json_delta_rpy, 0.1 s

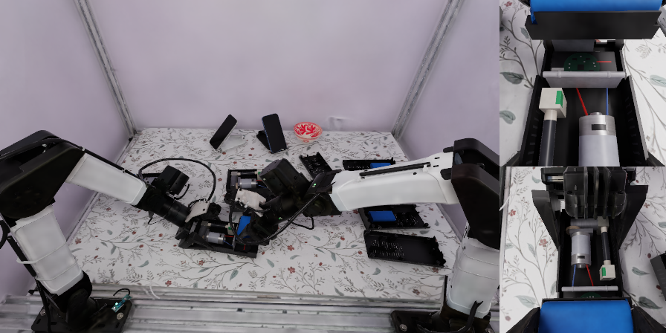R 196 39 92, 9 69 -71, 99 -15 -1, 73. L 215 132 24, -12 -78 -61, -99 14 1, 84. Camera -186 2 643, 74 4 -67, 4 -100 -1

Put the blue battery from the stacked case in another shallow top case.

{"right": {"position": {"x": -0.4, "y": 0.3, "z": -0.4}, "grip": 0.60}, "left": {"position": {"x": 0.3, "y": 0.1, "z": -0.1}, "grip": 0.75}}
